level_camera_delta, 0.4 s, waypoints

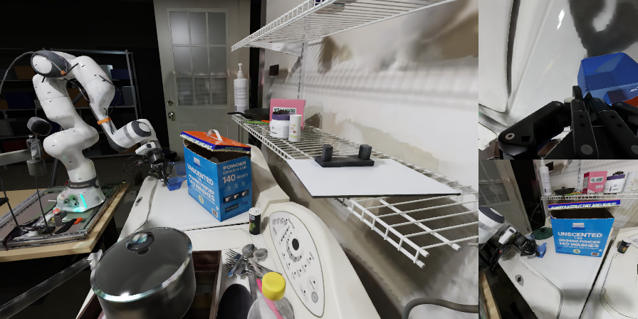R -357 496 986, 43 77 -47, 83 -13 55, 2. Camera 539, 0 35 94, 100 0 0

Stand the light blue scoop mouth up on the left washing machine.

R516503505505501498498
